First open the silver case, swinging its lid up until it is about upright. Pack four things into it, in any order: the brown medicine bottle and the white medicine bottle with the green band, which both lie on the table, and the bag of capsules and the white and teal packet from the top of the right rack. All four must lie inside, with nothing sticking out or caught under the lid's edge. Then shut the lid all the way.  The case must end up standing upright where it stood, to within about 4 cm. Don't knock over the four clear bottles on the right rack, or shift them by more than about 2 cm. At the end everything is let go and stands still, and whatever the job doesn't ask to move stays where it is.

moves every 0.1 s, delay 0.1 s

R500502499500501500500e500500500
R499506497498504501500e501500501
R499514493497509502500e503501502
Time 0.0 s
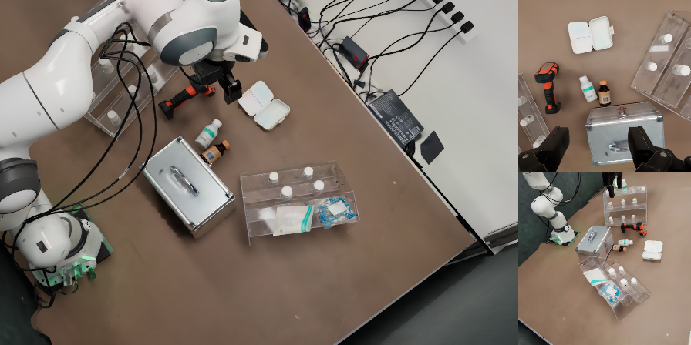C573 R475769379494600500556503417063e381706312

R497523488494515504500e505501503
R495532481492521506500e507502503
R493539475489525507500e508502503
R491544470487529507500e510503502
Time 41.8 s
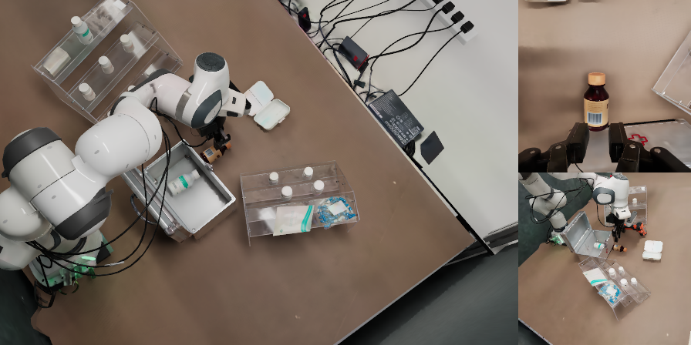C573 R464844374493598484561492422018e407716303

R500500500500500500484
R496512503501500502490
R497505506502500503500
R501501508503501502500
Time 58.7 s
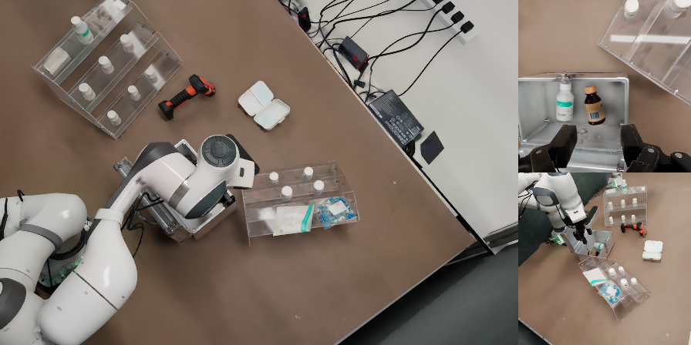C573 R467817328486599507564514425048e391738241

R502500496496500499500
R502499496496500499500
R501499496497500499500
R501499496
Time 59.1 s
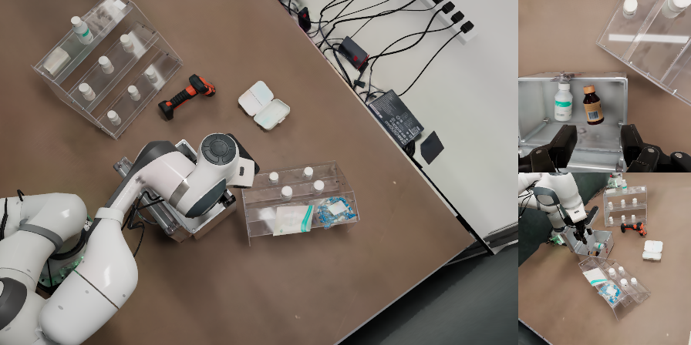C573 R468817328487599505564513424048e392738241

R501499497
R500499498
hold
hold
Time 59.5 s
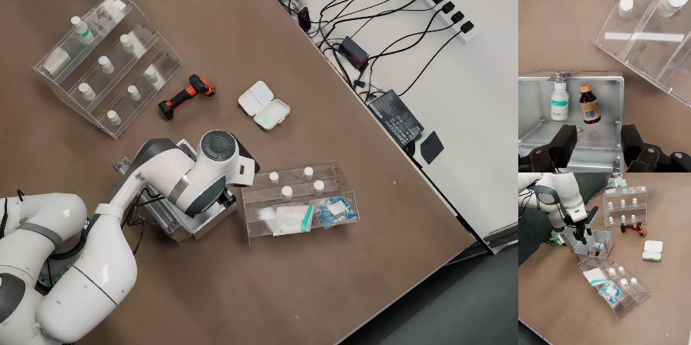C573 R468817327487599502564510424048e392736242

hold
hold
hold
R498500502
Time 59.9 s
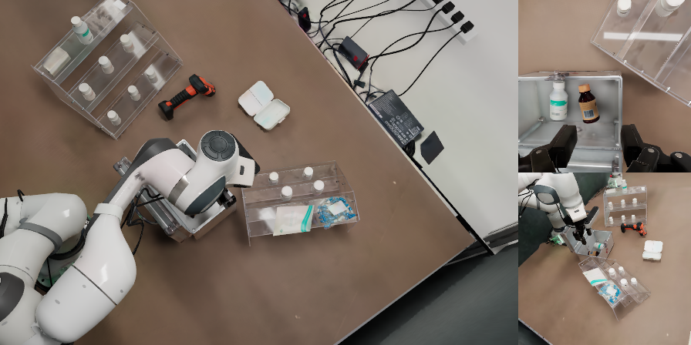C573 R468817326488599502564510424048e391736242

R498501502
R498501503
R520497491508507498500
R542494480516514496500
R561490470522521495500
R571490464526524494500
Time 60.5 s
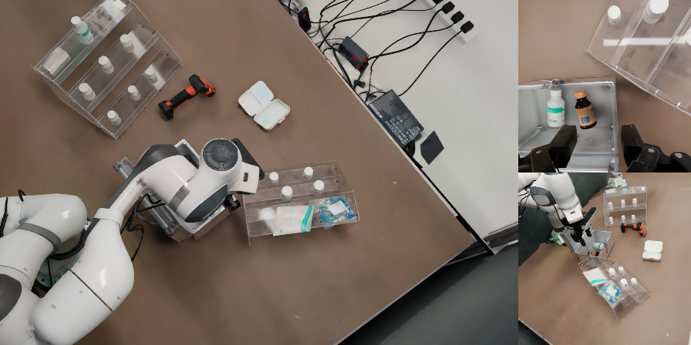C573 R475815323492599509558512420048e389737241

R573490465528524494500
R573491469529524494500
R573491472529523494500
R573492474529523495500
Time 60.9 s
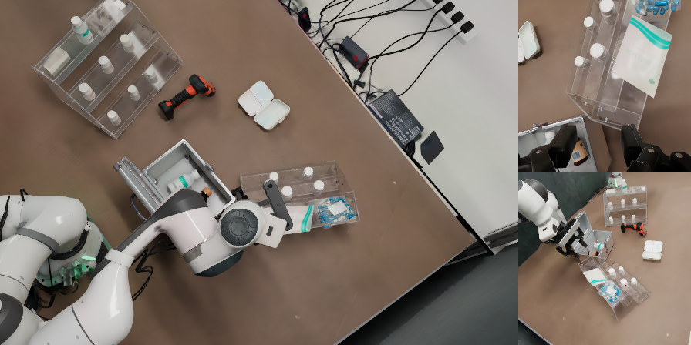C573 R496811310506594533538528412048e385745234

R572493475528524495500
R572495475528524496500
R558505485523519498500
R545515495519514499500
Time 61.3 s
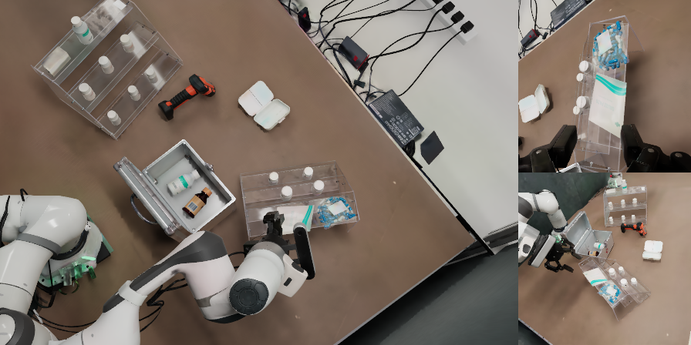C573 R517807298524582552521548415048e386755229

R527527508513509501500
R515535516508505503500
R507540518505503503500
R504543518502502503500
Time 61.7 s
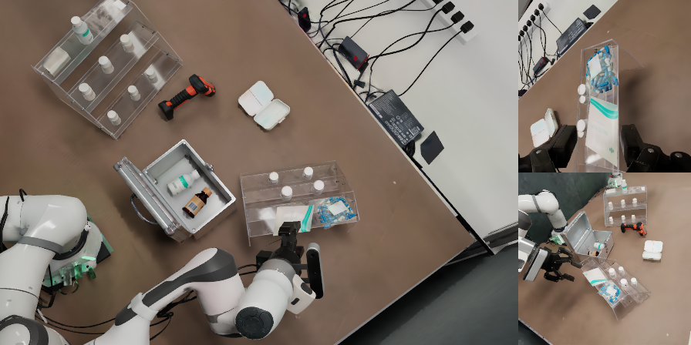C573 R525810297530575559515557420048e388763227

R502544517501501502500
R500545517
R499546517
R499546518502501502500
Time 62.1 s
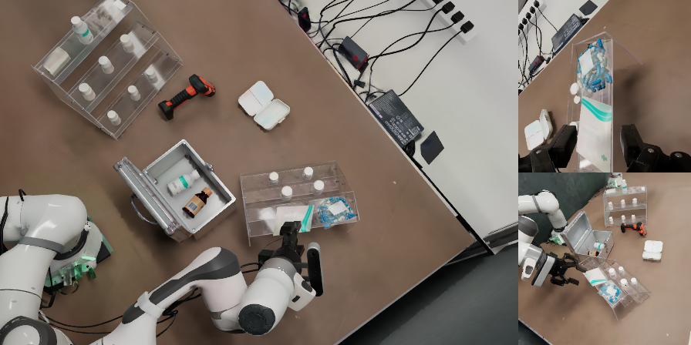C573 R526819299530575559514558420048e390765226

R499537517502501502500
R499527515
R499519514
R499516512
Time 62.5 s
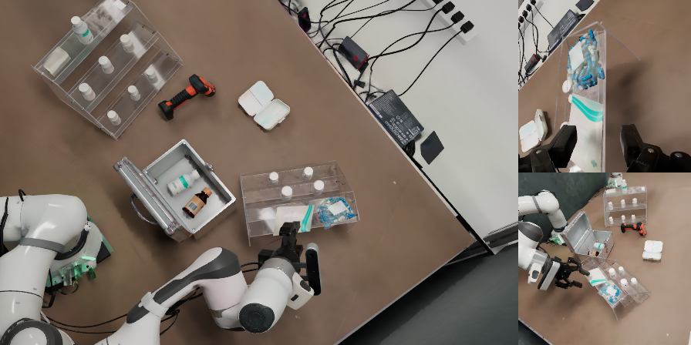C573 R526826300530574560514559420048e391768226

R499515512
R499516512
R499514511
R499510509
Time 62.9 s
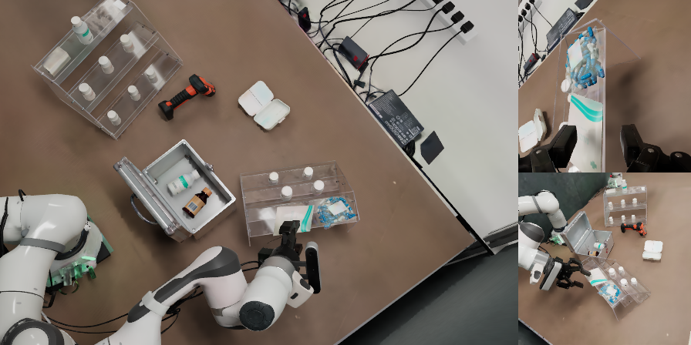C573 R526828301529575560514559420048e391769226

R500505504
hold
R500499498
R500498497
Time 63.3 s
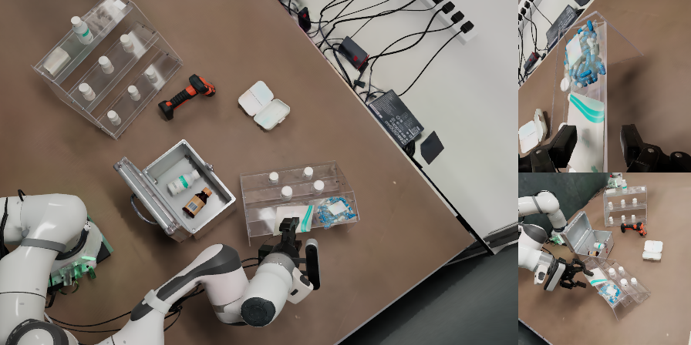C573 R526830304529574561513560421048e392771226

R500499497
R500499497
R500499498
R500499498
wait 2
Re501483504
Re502468509
Re503454514
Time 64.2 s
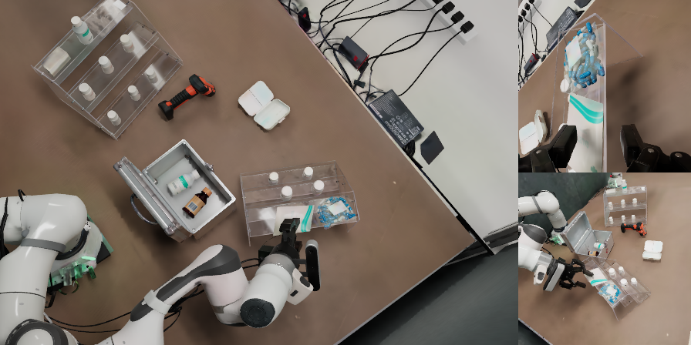C573 R526829303530574561512560421048e392769226

R497503499497499501500e504444519
R497504498496499501500e506439523
R498503498496499501500e506440527
R498503498496500500500e507444529
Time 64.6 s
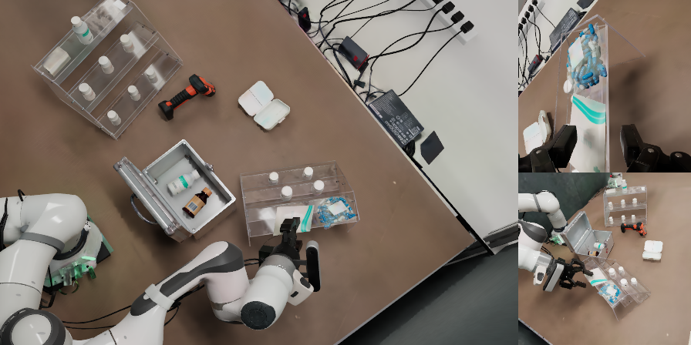C573 R526829303529573562512561422048e393758230

R499503498e507450530
R498503500e507456530
R498502502e507461530
R499502504e508465531
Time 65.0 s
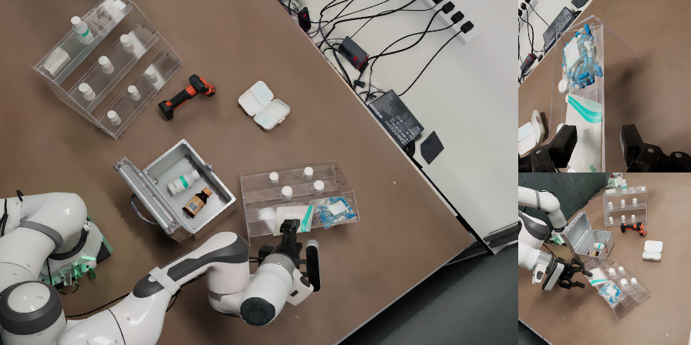C573 R526829302529576559512558419048e395742239

R499501505e509468533
R500501505e510470535
R500500505e511471537
R500500504e511471540
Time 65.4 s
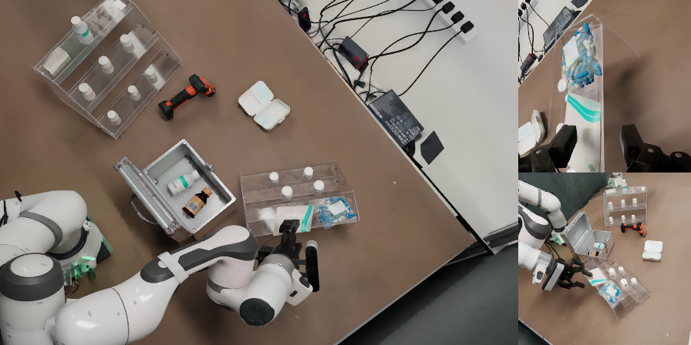C573 R526829302529575559512558420048e397732249

R500499503e511473542
R499499503e511475544
R499498503e512477545
R498497504e512480546
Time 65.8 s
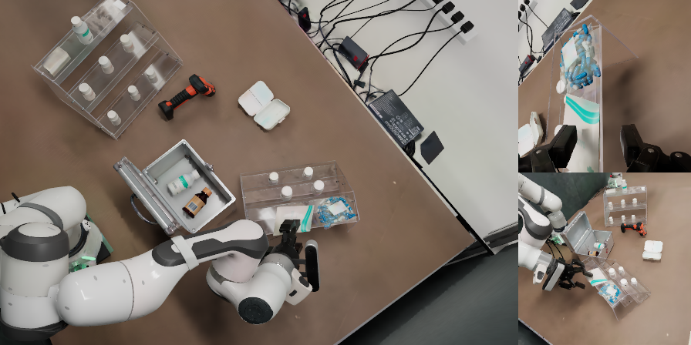C573 R526830302530575558512558419048e400724261

R499497504502498501500e512483546
R499498504e513487546
R499500504e513490545
R499503504
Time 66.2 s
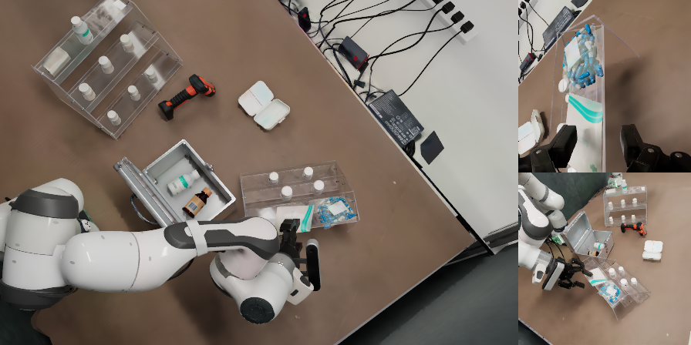C573 R526828302529576558512558419048e402718275

R499505504
R498506503
R498507500
R499506499
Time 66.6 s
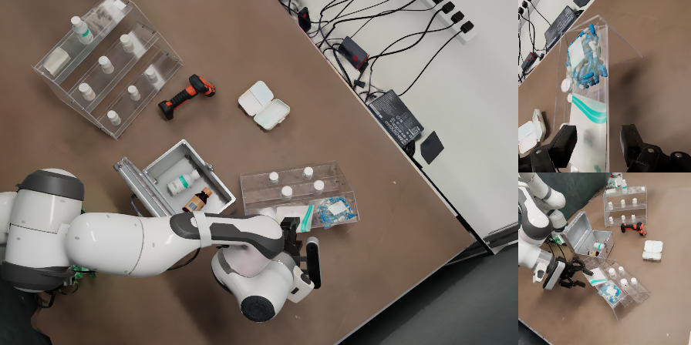C573 R526828303529576559513558419048e404717281

R500505501
R501504503
R501503504
R501501502
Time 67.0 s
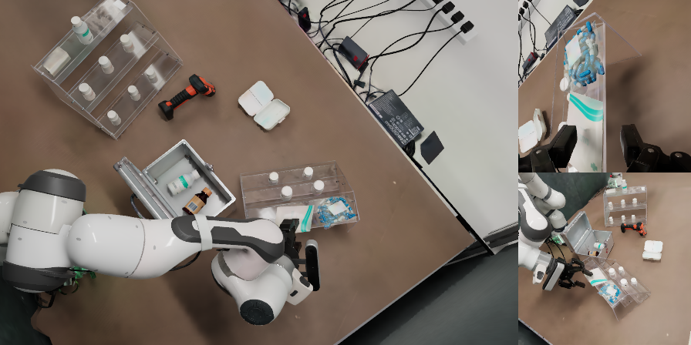C573 R525829303529575560512559420048e404717281

hold
R501500498
R501500498
R501500499
R502499499
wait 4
R501499503
R500500507
R499500511
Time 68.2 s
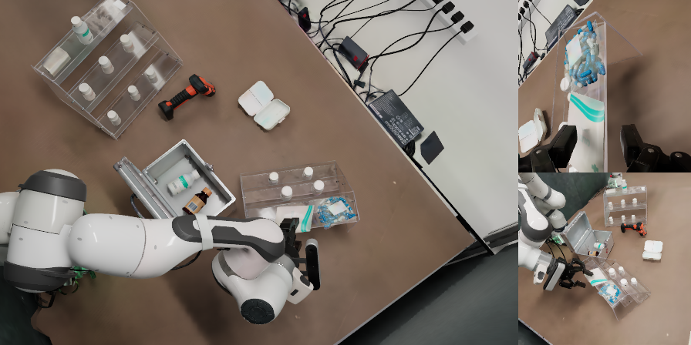C573 R525829303528575560513559420048e405717281

R498500514
R497500516
R495500516
R494501516
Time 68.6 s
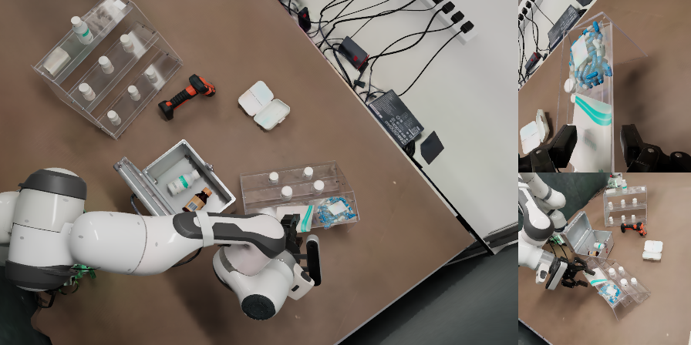C573 R526829306529574561513560421048e405717282

R492500515
R492500515
R491499514
R491496512501501501500
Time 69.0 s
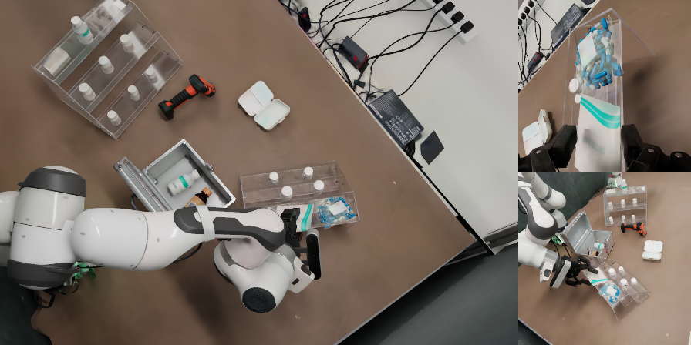C573 R526829310529574561514560421048e405717283

R490493510503501501500
R490489506508501502500
R489485505513500503500
R489481504519499504500
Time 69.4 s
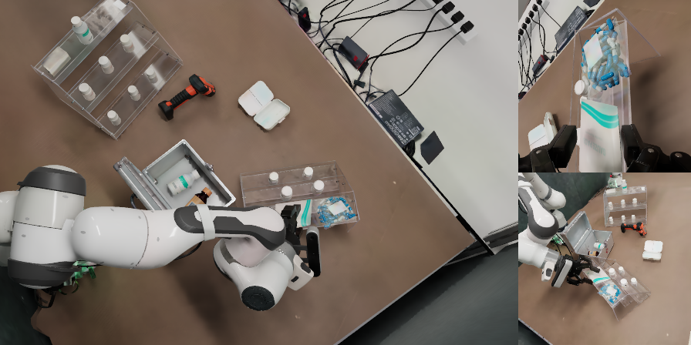C573 R526828313529571564512563424048e405717283

R492479504523499504500
R496479504526499504500
R499481505528499503500
R501483507529498503500
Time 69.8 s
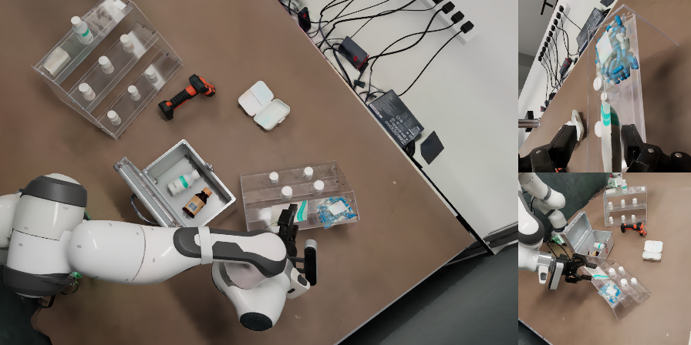C573 R523823313527558577508578438048e405719278

R502484508529498503500
R502484510529498503500
R502483512529499503500
R502488513524499502500
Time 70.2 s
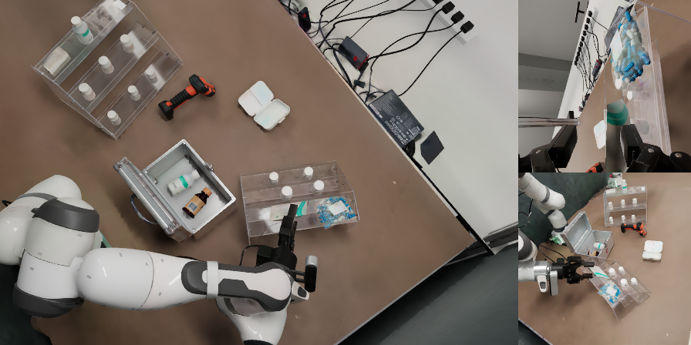C573 R523819314525536590505592461048e409725270

R501493512518499501500
R500500510507498500500
R500504509498498499500
R499506508488498498500
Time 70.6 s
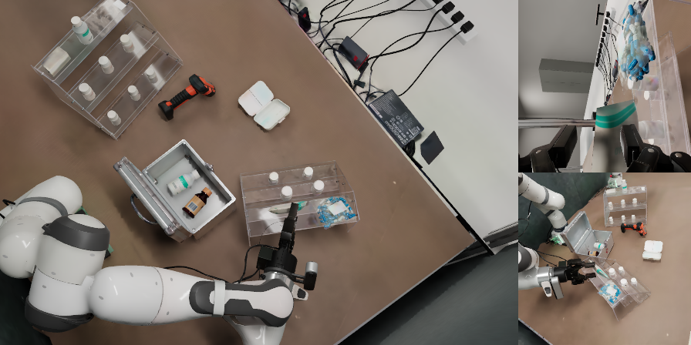C573 R523820316525523594503597475048e411730264

R499509508481499497500
R496507507482498498500
R491505506479498499492
R487506504476498499492
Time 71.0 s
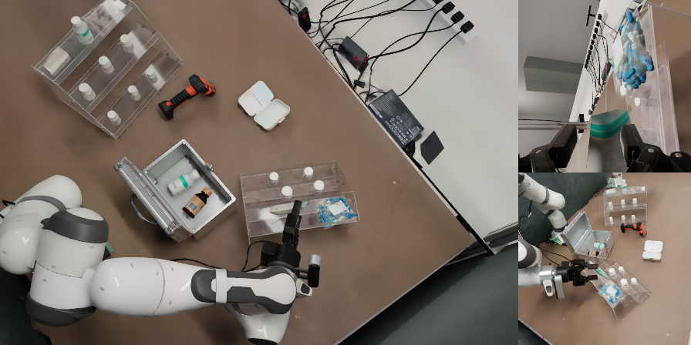C573 R526822318526533591507593464047e411728268

R486508501472499499494
R485508501470499499500
R484507501470499499500
R483507500471500500500
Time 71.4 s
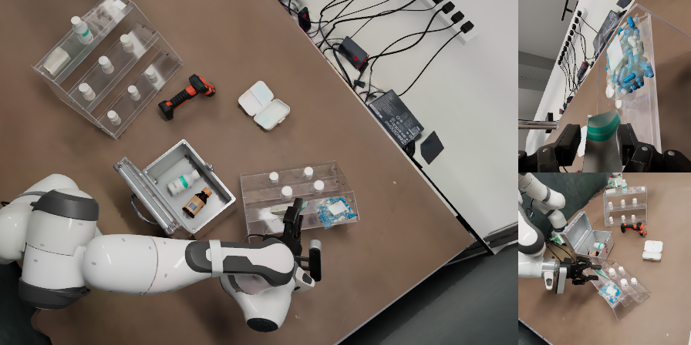C573 R527824318527552581512582444039e409722275

R483506499475501501500
R484506497478501501500
R485505495485501502460
R486504493490501503460
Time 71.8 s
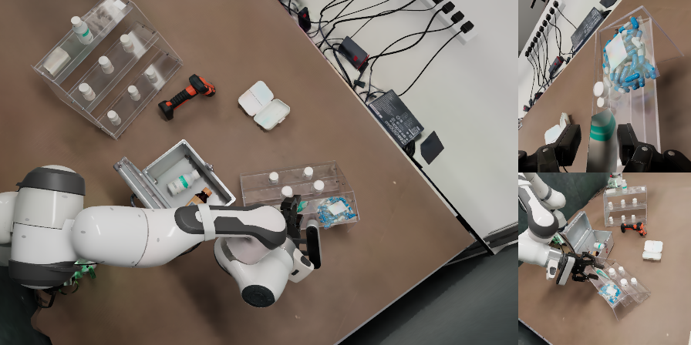C573 R526825319529567568515567427039e405717283

R487504493494501503462
R488504493495502504470
R488503496496501504477
R488502498497501504483
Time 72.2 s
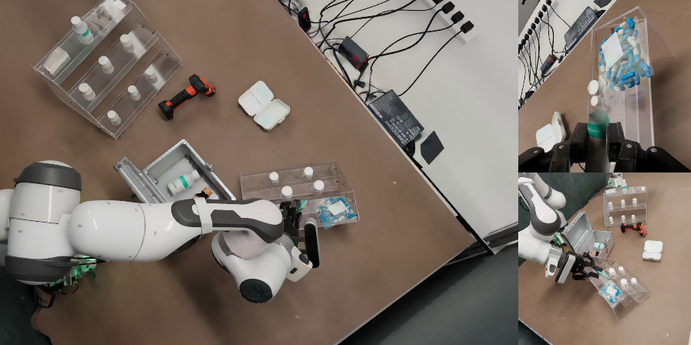C573 R526826318530570565515564424016e404716285

R490501499497501503484
R493500500498501502484
R495500500
hold
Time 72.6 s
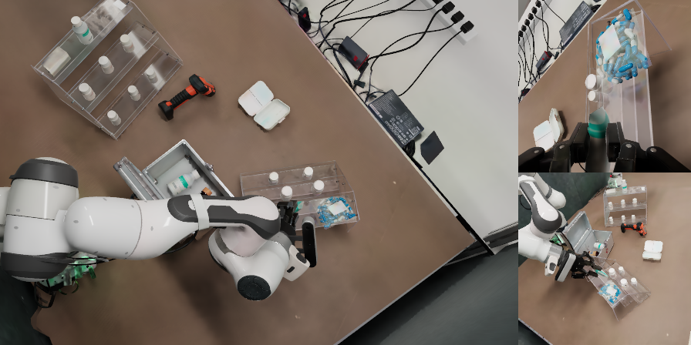C573 R523826318528573563512562423016e402715286

hold
hold
R502501501
R503500501
